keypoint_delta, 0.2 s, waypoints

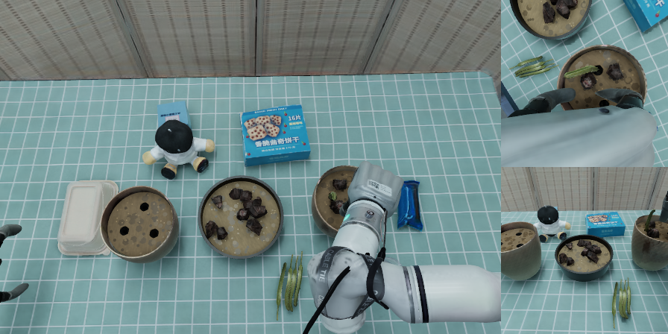R 185 683 212, -22 97 -1, 46 11 88, 27, tips 1 104 120, -9 130 143, -13 84 77, -31 89 70, -47 89 61. L -440 687 101, 35 81 47, -6 -48 87, 96, tips -1 70 144, 10 156 152, 17 85 87, 30 82 75, 47 84 65. Camera 861, -1 92 39, 100 1 0

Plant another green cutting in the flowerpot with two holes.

R499500499497499494502501505t500500499i500499500l500500500 L500500500500502496500498504t500500500i500500500
